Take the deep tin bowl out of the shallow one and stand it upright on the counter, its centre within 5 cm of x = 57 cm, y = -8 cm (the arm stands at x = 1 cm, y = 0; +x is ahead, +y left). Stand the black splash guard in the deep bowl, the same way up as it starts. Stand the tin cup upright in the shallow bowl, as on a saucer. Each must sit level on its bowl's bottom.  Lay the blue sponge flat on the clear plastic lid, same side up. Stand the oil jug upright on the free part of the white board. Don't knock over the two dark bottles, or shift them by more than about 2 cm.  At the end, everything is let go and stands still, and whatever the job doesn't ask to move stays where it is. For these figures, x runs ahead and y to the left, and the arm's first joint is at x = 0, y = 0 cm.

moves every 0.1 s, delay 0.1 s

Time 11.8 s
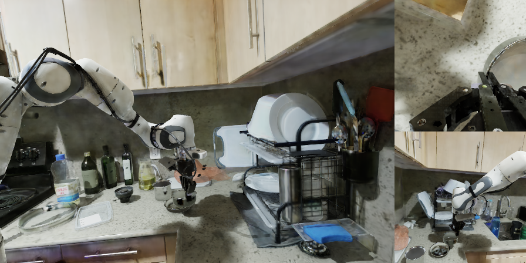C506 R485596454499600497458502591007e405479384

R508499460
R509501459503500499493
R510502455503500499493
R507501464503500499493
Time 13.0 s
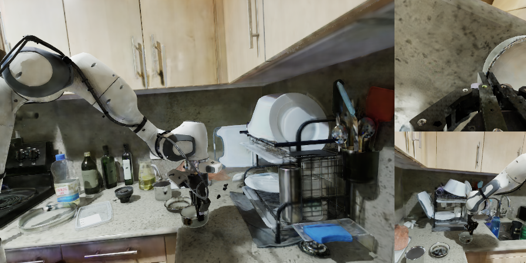C506 R495602427499600497458502591006e407477377

R500515492503501499493
R501511494503501499493
R501510496503501499493
R501510497504501499493
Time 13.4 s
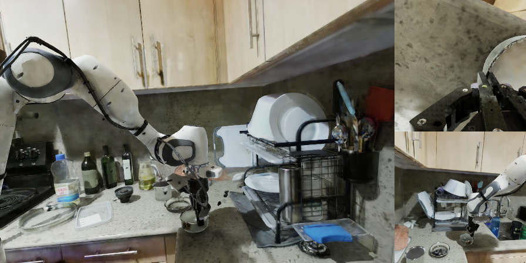C506 R495606426498600497457502590006e408477377

R500511498504501499493
R500512497503501499493
R500511497503501499493
R500508498503501499493
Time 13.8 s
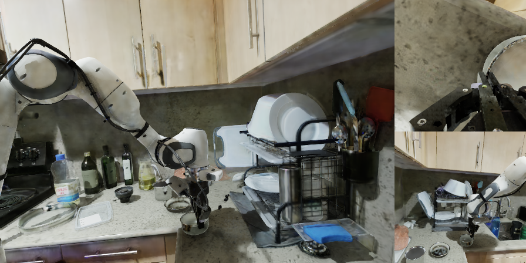C506 R495608426498600497457502590006e409478377

R500505498503501498493
R500503498503501498493
R500502498503501499493
R499502498503501499493
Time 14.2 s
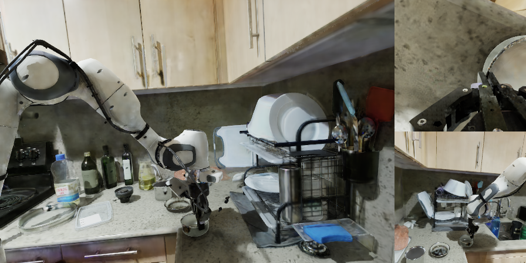C506 R496609426499600497457502590006e410478378

R499502497503501499493
R498501497
R497500497
R497500497
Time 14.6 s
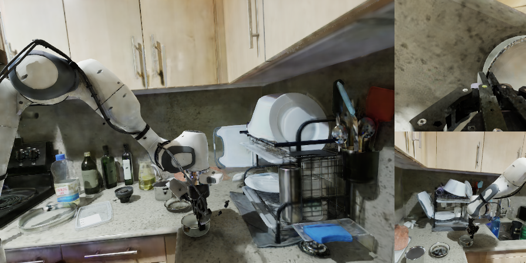C506 R496609426500600500458500591006e410478378

R497500498
R498500499
hold
hold
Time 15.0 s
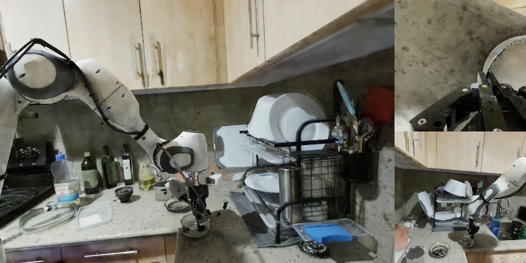C506 R495609425500600500458500591006e409478377

hold
hold
R500499500500500500540
R500499500500500500540
R500499500500500500540
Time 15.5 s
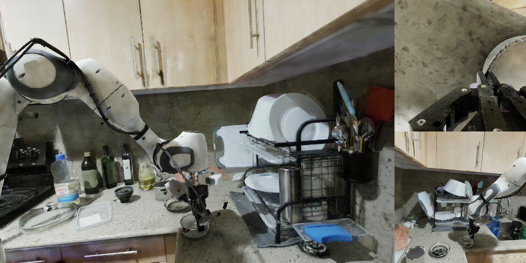C506 R495610425500600500458500591018e409478377

R501498501500500500540
R503483500500500500540
R504468499500500499540
R519456488501502497540
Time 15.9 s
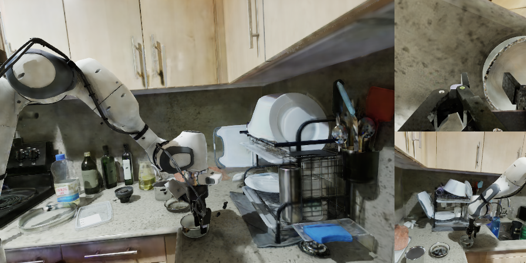C506 R495609425500600500458500591052e408477376

R533450476501503495531
R541457469501504494520
R543468467501504494511
R542477470500504495500
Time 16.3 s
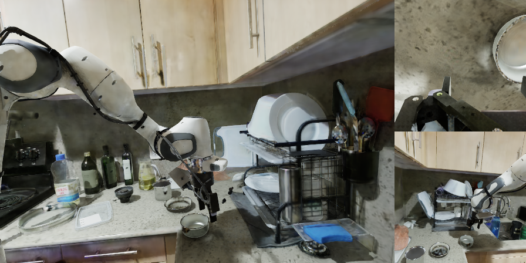C506 R504595420506600504462499592087e405474372

R531487481500502497500
R533490484500502496500
R537490485501503495500
R544490483502504493500
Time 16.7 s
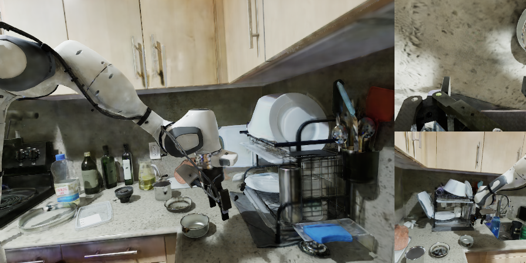C506 R514589411512599505465499594088e406474369

R538493487501503495500
R541496487501503495500
R545496488502503494500
R551496486503504493500
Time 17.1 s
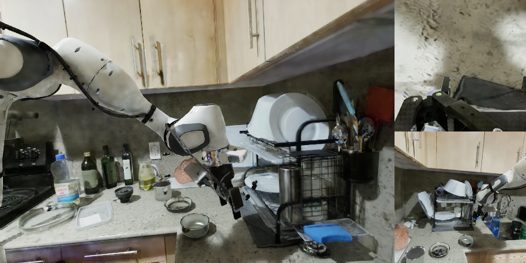C506 R523586405518598507468499595088e408474368

R543498489502503494500
R544499488502503494500
R547499489502504494500
R552498488502504493500
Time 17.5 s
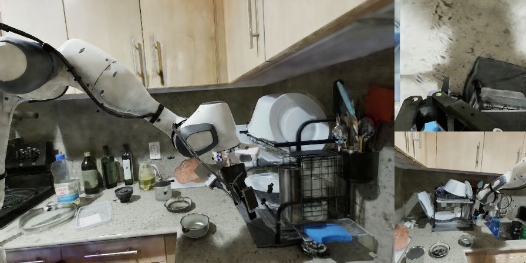C506 R533584401523597509471498596088e411476368

R544500491501503494500
R546501491502503494500
R549502492502503494500
R554501490502504493500
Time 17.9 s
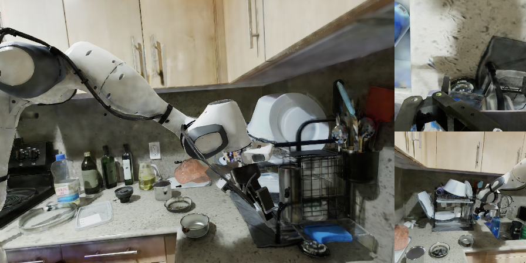C506 R543582396530595510475497597088e416479368

R546502493501503495500
R548505494502502495500
R549507497502502495500
R549508497502502495500
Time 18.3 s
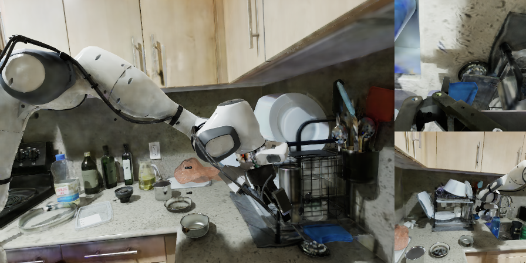C506 R554581392535593511479497598088e421483368

R546509499502502496500
R536509503501501497500
R531511506501500497500
R527512508
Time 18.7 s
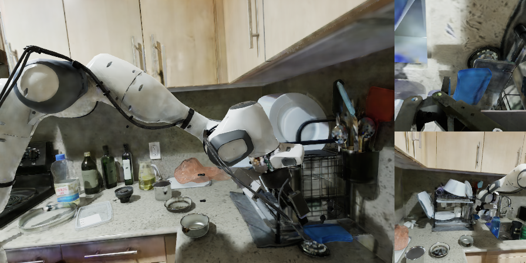C506 R564582389539592511481496598088e427487369

R524512508502500498500
R523512507
R521511507501500498500
R520511507
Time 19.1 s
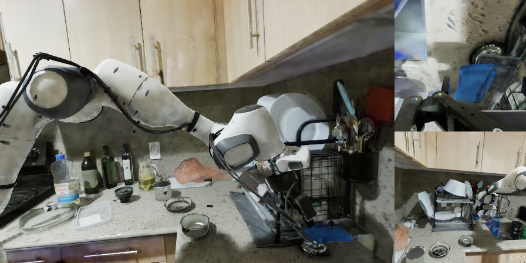C506 R568585389540591511482496598088e430491369

R520511508501500498500
R519511508
R517509507
R514508507
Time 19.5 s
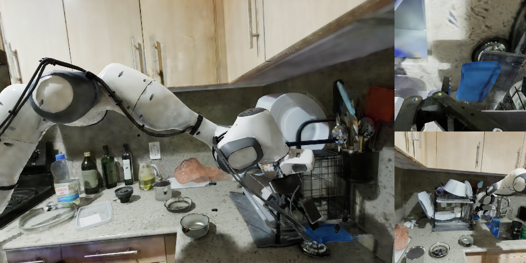C506 R571586389541591511482496598088e432493370

R512506508
R510505508
R510505508
R509505508
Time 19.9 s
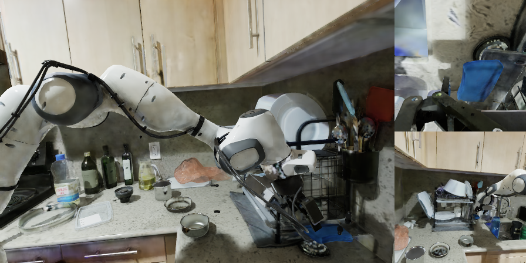C506 R572587389541590511482496598088e433494370

R508505507
R506504504
R504502502
hold
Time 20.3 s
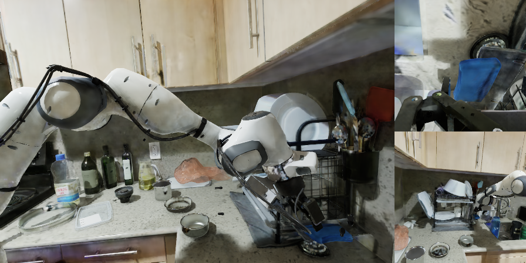C506 R574588391541590512482496598088e434496370

hold
R498499500
R497499500
R497500500
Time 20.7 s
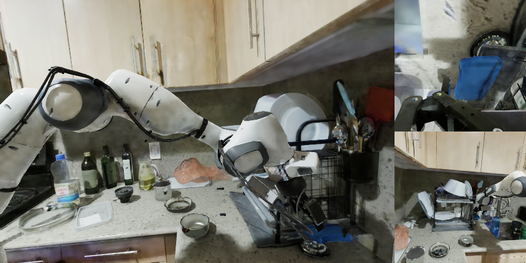C506 R574588391542590512482496598088e435496370

R497500500
R497500500
R497500500
R497500500
R497500500
R497499500
R497499500
R497500500
R497500500
R497499500
R498499500
R498498500
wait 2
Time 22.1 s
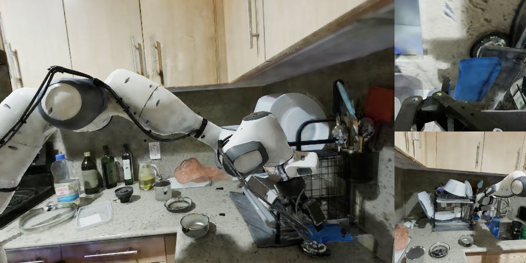C506 R574588391542590512482495598088e435496370

hold
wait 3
R507509503
R513516506
R514517506
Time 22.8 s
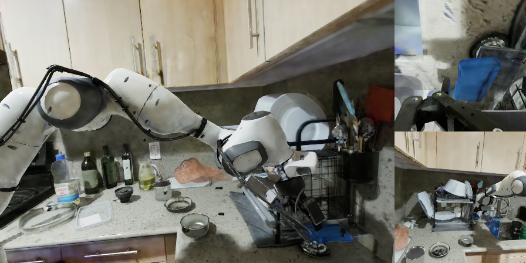C506 R573588391541590512482495598088e435496370

R518521505
R521521504
R522520504
R522518503
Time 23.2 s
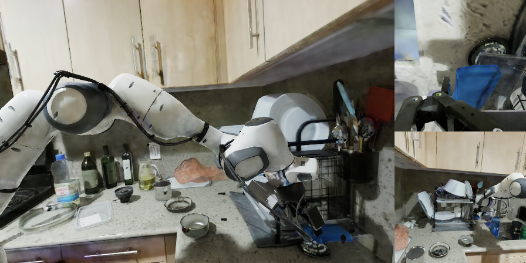C506 R574593392540591512481496598088e436499371

R521515503
R520513502
R520512501501501497500
R519512501501501497500
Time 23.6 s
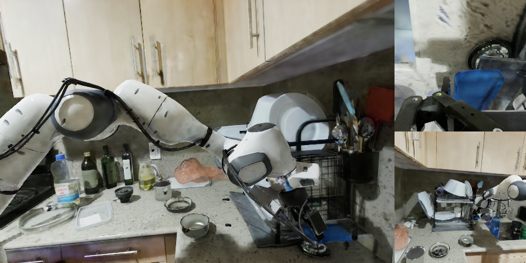C506 R576597393540591512481496598088e439502372

R519512501501501497500
R518509500
R517507500
R516505500
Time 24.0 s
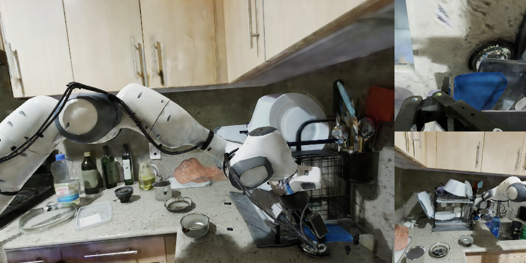C506 R577599393540591511481496598088e440504372

R515504500
R514503500
R514503500
R513503500
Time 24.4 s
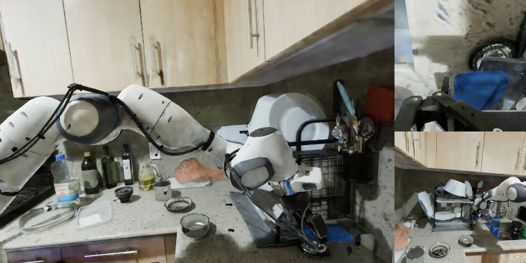C506 R578599393541591512481496598088e440505372

R510503500
R506501501
R502500501
R500498501
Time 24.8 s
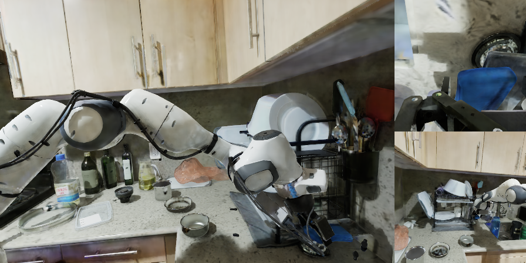C506 R581601393542590512481496598088e442508372

R498498501
R498498500
R497499500
R497499499
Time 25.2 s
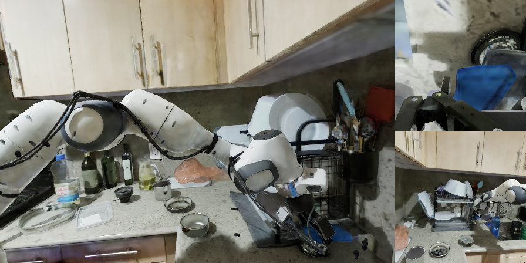C506 R582600393543590512481496598088e442508372

R497499499
R497500500
R497500499
R497499499
R497500500
R497500499
R497500499
R497500499
R497499500
R497499500
R498499500
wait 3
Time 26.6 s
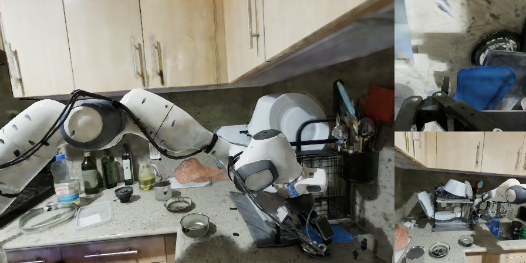C506 R581600393542590512482495598088e442507372

hold
hold
R500500501500500500460
R500500500500500500460
R500500500500500500460
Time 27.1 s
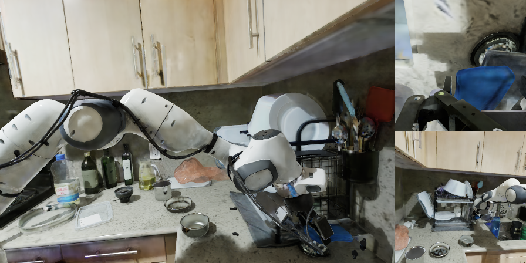C506 R581600393542590512482495598079e442507372

R500500499500500500460
R500500500500500500460
R500500500500500500460
R500500499500500500460
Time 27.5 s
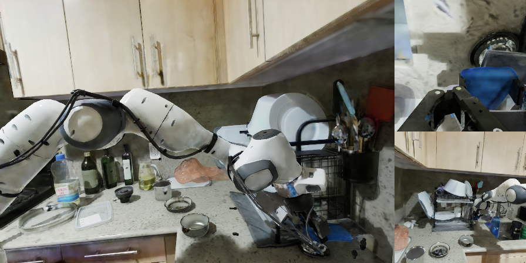C506 R581600393542590512482495598054e442507372

R500500499500500500460
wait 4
R495486499
R489473499500500501490
R476467498500500502490
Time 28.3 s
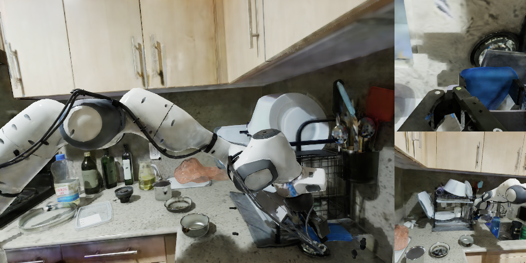C506 R581598393543590512482495598054e440505371

R463468498499500503490
R453472497498500504490
R459481496498500504490
R455486495498500504490
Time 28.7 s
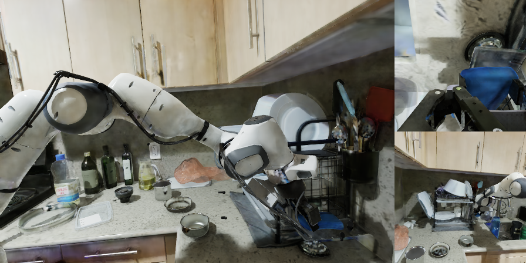C506 R573590394541590513482494598054e435497371

R454488493497500504490
R454489493497500503490
R459489494497500502490
R464489495
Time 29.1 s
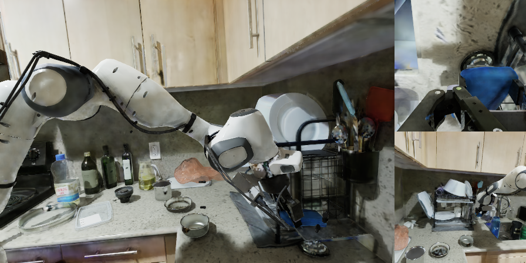C506 R561587393537592513482494598054e427488370

R471491494
R477492494498500500490
R483493495
R488494495
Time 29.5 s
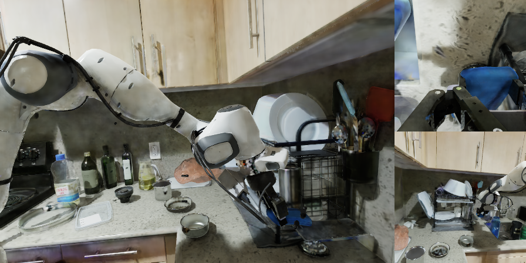C506 R551584392535593513482493598054e420482368

R491494496
R493494496498500498490
R494494497498500498490
R495494497498500498490
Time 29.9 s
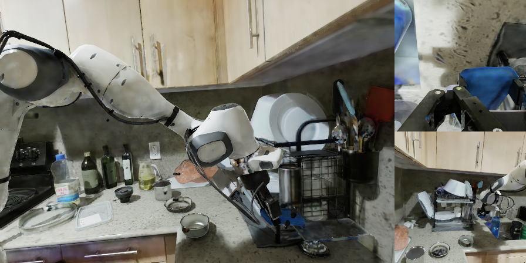C506 R547584392534593513482493598054e417480367

R498494497498500497490
R501495497497500497490
R504495497497500497490
R505496498498500497490
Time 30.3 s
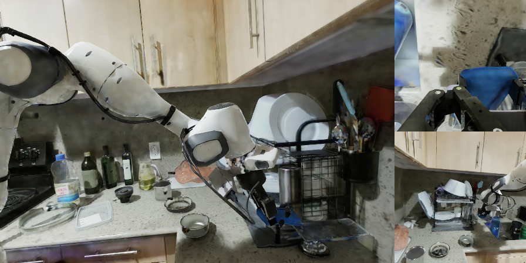C506 R545583392533593513481493598054e416478367

R507496498498501497490
R507496498498501497490
R506497498
R504498499
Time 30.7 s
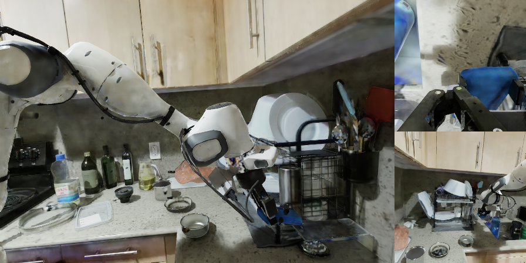C506 R546583391535593512482494598054e415478367

R503499499
R502500500
hold
hold
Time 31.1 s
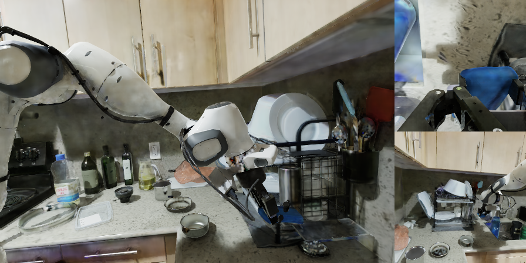C506 R547582391536593511482495598054e415478367

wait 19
R488501508500496501490
R475502517500493502490
R474502517500493503490
R464502521499490503490
R456499522499488504490
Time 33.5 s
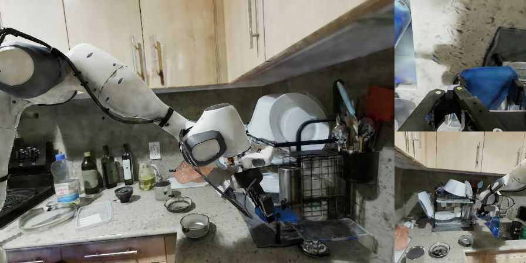C506 R544584395535593512479496598053e415478368

R448498525499485504490
R453497520500487504490
R450497519500486504490
R448497518499485504490
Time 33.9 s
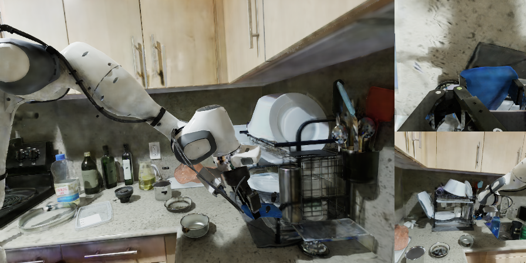C506 R536584403531594514469496595053e411476368

R444498521499483504490
R451498517499486503490
R450498517499485503490
R448498517499484503490
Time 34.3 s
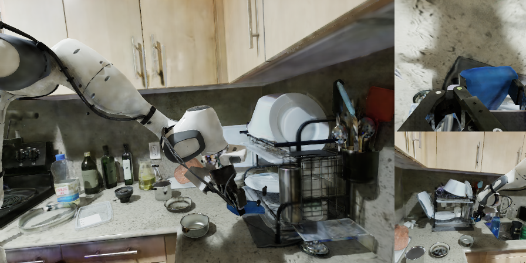C506 R525585409527595516458496591053e406473367

R445498519499482503490
R452497515499484503490
R450497516499483503490
R448498517499482503490
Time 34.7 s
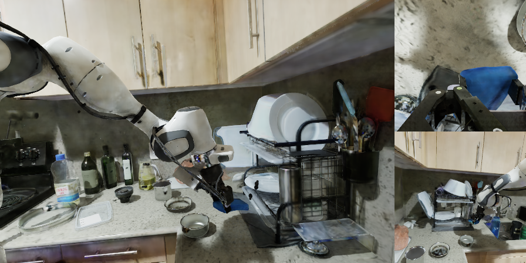C506 R514586416523596518446497584053e401471366

R445499519499481503490
R453498514499485502490
R452498514500484502490
R450498514499482502490
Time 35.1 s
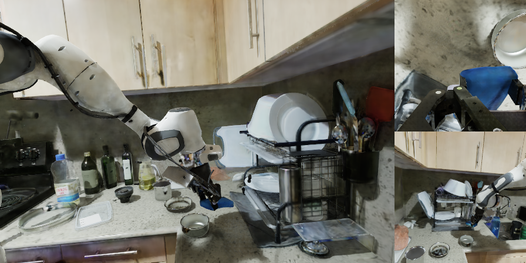C506 R503586422518596520434497575053e396469365

R446498516499480502490
R443498519500479502490
R442498520500478502490
R443498518500479502490
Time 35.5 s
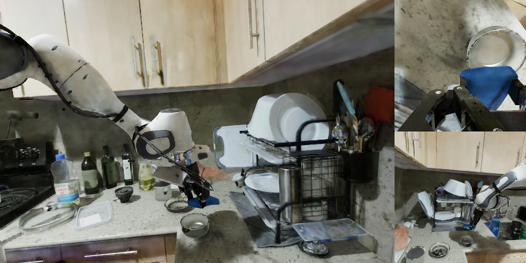C506 R492587428514597521423498564053e393468364

R443499517500478501490
R443499517500478501490
R444499516501479501490
R444499516501479501490
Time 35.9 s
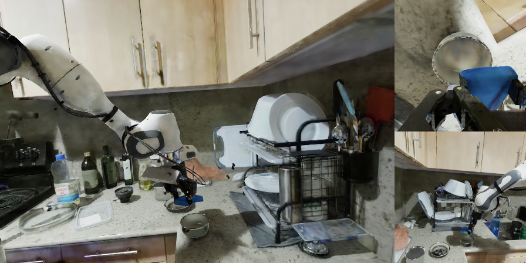C506 R478588436509597521411499545053e388467363

R444499515501479501490
R446499514501479501490
R445499514501479501490
R445499514501478501490
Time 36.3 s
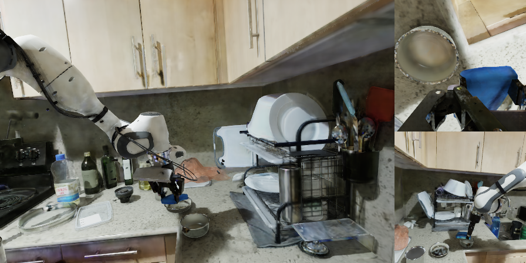C506 R465589442505597522404499527053e384466362

R447499513501479501490
R446500513502479501490
R446500512502479501490
R447501511502479501490
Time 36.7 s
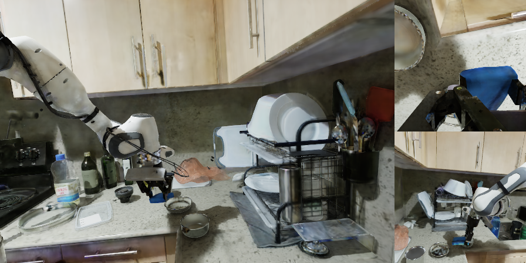C506 R452590448500597523400499508053e381466361

R447501511502479500490
R446501511503479500490
R447501511503480500490
R447501511503480500490
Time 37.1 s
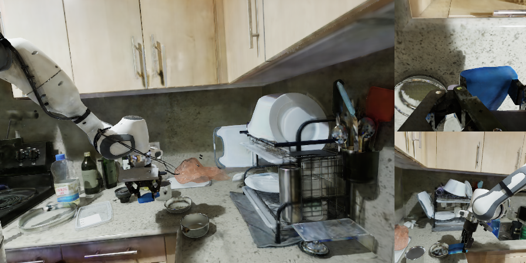C506 R440592453496597523400498491053e379465361

R448501511503480500490
R448502511504479500490
R449503511504480501490
R449503511504480501490
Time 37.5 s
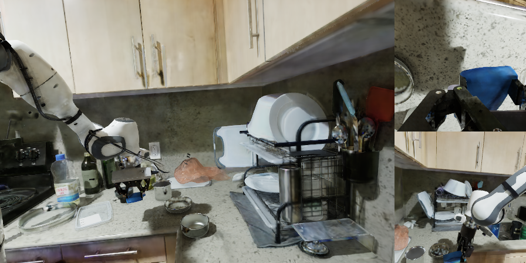C506 R425593459491597524404498472053e377465361

R450504511504480500490
R461503507504485500490
R461504507504485500490
R461506508504485500490
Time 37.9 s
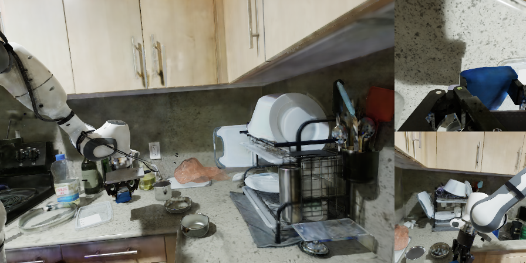C506 R411594464486596524411498455053e375465362

R456508510504484500490
R464508508504487500490
R463510508504487501490
R462511509504486501490
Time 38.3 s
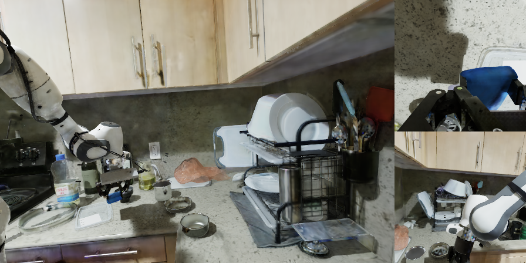C506 R399595467482595524417498444053e375466363

R457513511504485501490
R465511509504487501490
R464513511504488501490
R463514512504488502490
